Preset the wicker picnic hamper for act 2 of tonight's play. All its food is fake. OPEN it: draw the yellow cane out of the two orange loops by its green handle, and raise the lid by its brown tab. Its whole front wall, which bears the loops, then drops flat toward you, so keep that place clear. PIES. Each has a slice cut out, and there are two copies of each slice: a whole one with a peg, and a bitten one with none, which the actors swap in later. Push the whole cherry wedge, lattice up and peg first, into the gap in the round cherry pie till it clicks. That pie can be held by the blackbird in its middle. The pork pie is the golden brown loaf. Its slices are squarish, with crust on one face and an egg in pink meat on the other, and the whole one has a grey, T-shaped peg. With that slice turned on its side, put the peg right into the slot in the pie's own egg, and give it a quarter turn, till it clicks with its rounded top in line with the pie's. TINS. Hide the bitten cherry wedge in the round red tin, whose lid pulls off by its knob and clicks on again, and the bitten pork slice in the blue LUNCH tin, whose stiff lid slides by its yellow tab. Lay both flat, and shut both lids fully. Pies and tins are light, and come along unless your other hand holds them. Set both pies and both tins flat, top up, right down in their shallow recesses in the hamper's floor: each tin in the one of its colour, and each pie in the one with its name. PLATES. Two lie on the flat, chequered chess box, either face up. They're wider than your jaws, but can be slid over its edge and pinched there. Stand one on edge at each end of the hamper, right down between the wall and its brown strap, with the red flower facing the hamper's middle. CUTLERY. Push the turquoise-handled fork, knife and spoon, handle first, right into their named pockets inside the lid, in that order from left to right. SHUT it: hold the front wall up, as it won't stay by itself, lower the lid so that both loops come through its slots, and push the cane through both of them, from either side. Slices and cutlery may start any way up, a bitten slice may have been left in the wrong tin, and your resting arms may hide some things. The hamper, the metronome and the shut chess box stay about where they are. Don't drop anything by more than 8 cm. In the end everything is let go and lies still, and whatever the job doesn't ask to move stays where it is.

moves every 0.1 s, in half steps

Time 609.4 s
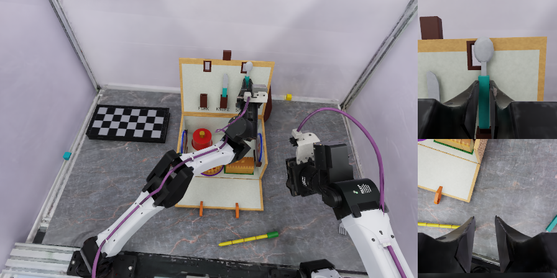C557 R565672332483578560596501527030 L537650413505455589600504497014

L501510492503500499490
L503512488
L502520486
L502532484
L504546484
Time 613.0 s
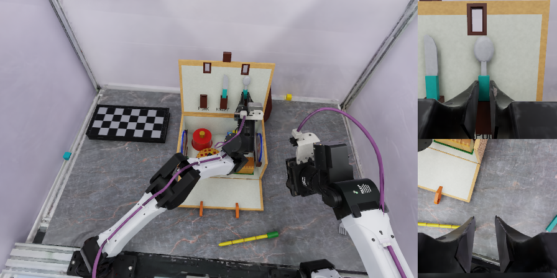C557 R565672332483578560596501527030 L535662408503451587600501497021

L500522506492498503516
L508510506498502506500
L510492491498504506500
L511478479498506506500
L510464465498506506500
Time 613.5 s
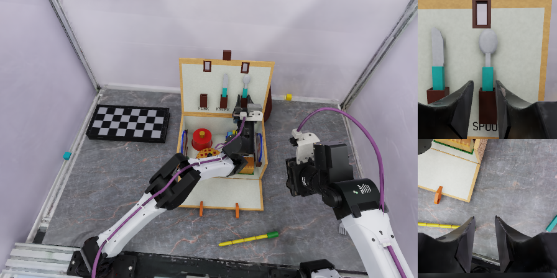C557 R565672332483578560596501527030 L535664407503454589600503498029

L507448457
L502444468
L495414476514504486500
L490370483524506473500
L489360485528508468500
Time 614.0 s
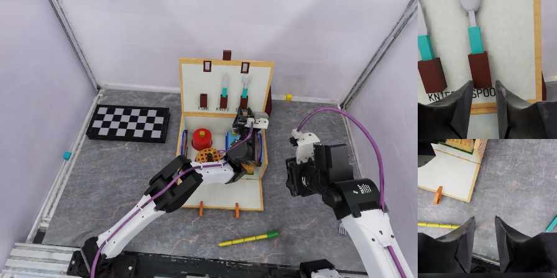C557 R565672332483578560596501527030 L537675404507467594599517498030

L490358483528508468500
L490356483529508467500
L490358483529508467500
L489368485528508468500
L491392485524508473500
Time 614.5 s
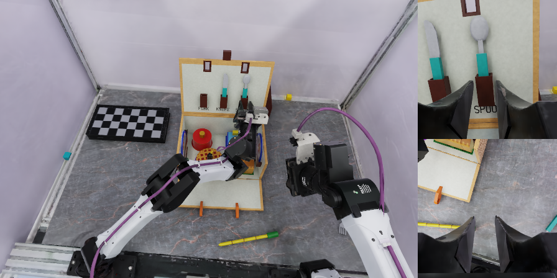C557 R565672332483578560596501527030 L536664403506461592599510498030

L494432489517506481500
L496474494509504489500
L500504500
L503518503
L502522505
